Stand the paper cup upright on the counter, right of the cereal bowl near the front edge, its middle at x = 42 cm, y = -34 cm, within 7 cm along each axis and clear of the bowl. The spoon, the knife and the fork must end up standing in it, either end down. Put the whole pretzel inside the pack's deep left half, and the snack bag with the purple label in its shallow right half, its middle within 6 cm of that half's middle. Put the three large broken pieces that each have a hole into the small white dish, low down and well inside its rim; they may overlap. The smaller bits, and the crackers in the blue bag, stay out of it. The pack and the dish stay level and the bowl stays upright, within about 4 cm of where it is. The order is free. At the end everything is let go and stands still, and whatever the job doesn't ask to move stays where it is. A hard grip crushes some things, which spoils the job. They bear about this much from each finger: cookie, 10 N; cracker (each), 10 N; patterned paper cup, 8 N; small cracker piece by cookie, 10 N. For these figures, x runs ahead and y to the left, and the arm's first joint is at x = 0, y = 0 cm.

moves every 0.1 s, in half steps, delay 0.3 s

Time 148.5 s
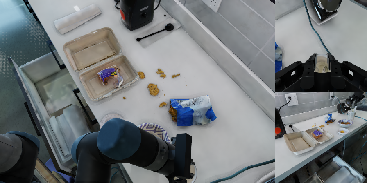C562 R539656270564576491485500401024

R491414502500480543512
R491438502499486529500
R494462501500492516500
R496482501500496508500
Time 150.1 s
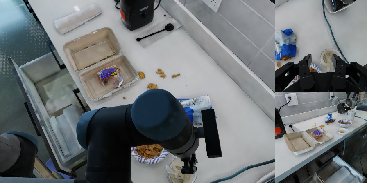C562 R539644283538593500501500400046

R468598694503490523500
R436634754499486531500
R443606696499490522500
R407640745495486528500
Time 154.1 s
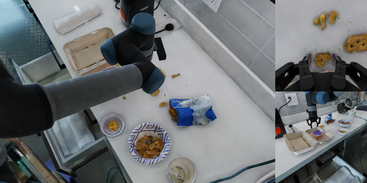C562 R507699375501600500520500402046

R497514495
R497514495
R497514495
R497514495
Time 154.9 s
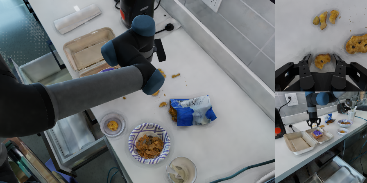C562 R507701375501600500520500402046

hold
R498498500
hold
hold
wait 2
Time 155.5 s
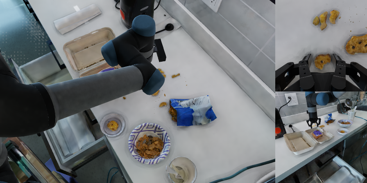C562 R507701375500600500520500402046

hold
R499498498
R497496497
R499496498
R499496498
R499496498
R499496498
R499496498
R499496498
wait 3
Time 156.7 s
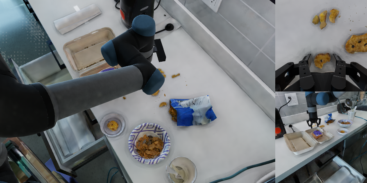C562 R507701375500600499520499402046

hold
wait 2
R502502500502500500490
R502502500500500500490
R502502500500500500490
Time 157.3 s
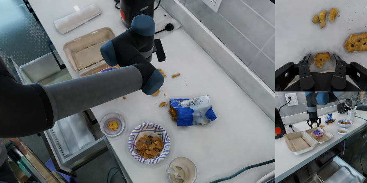C562 R506700374500600500520500402046

hold
hold
hold
hold
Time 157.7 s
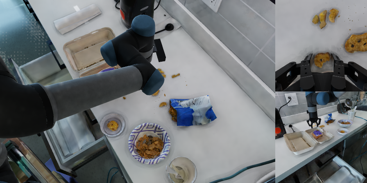C562 R507700374500600500520500402038

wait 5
R503496505
R506494510
R509490513
R513488515
R511476515
R509468514
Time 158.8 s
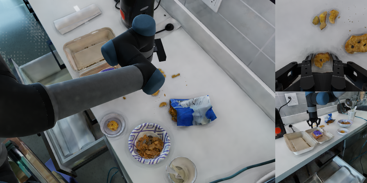C562 R507700375500600500520500402037

R505442512
R503420507
R501416504
R499416504
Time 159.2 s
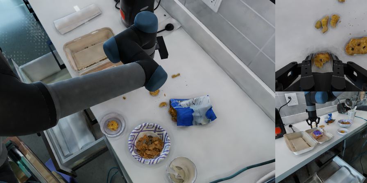C562 R509698376500600499520500402037

R497408503
R497400503
R498418501
R498438501
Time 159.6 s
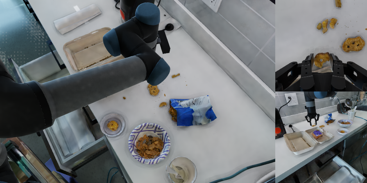C562 R509691377499600499520499402037

R498460501
R498474501
R498482501
R498486501
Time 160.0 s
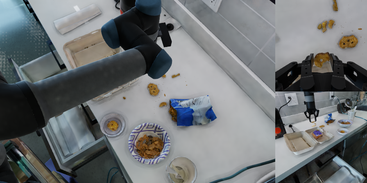C562 R509681377499600499520499402037

R498492501
hold
hold
hold
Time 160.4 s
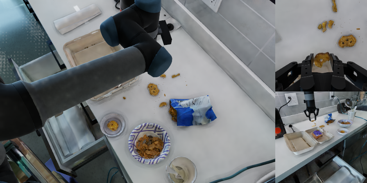C562 R509679377500600499520499402037

R500504500
R500504500
R500504500
R500506500
R500506500
R500506500
R500506500
R500506500
R500504500
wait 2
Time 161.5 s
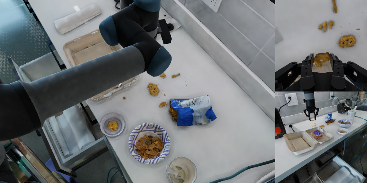C562 R509678377500600500520500402037

hold
hold
hold
hold
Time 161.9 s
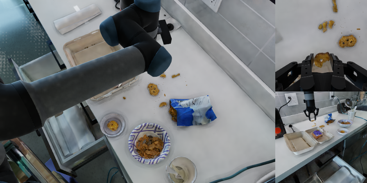C562 R509679377500600500520500402037

R498498489
R494496464
R487496425
R475496381
R460498338
R440506305
R420514282
R400526273
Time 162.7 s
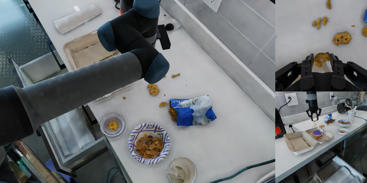C562 R507679370499600499520499402037

R387538276
R377548292
R379552317
R392550351
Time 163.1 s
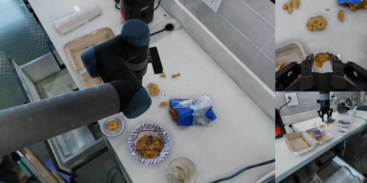C562 R499681345499600499520499402037

R415542391
R445528429
R468516460
R485506478
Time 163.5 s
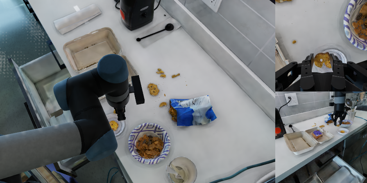C562 R484687322499600499520500402037

R495502488
R497498493
R501498496
hold
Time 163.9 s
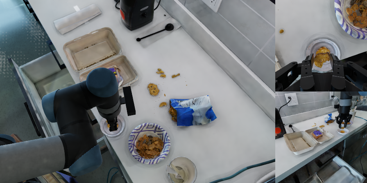C562 R479690316499600499520500402037

hold
hold
hold
hold
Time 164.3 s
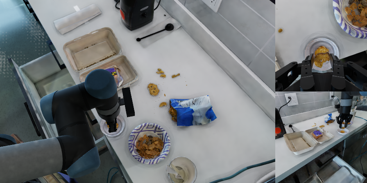C562 R479690315500600500520500402037

R501514502
R502540500
R500554500
R498550500
R498538500
R498524500
R498514500
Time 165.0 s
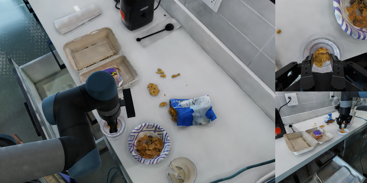C562 R479692315500600500520500402037

R498510500
R496506499
R496506499
R498504500
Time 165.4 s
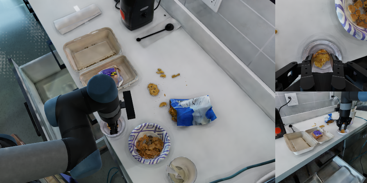C562 R479696315501600500520500402037

hold
hold
hold
hold
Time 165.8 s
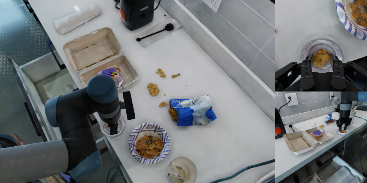C562 R479697315500600500520500402037

hold
R500498500500500500505
R500498500500500500505
R500498500500500500505
R500498500500500500505
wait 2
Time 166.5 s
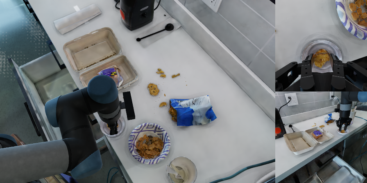C562 R479697315500600500520500402037

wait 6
R502486500
R500472500
R500448500500488500528
R500426500500478500528
R500436500500478500528
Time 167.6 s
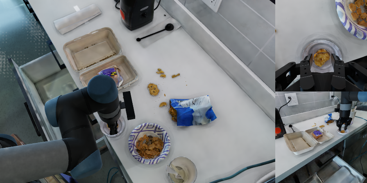C562 R479696315500600500520500402042

R500452500500484500528
R500472500500490500517
R498486500
R498494500
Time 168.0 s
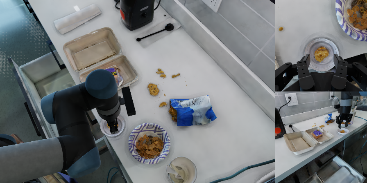C562 R479689315500600500526500404060

hold
hold
hold
R512500509
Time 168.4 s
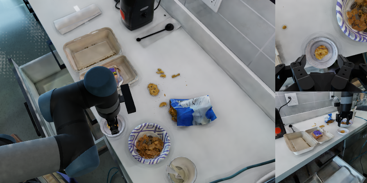C562 R479686315500600500529500404069

R547494536
R593492576
R640498622
R675512663
R644516637
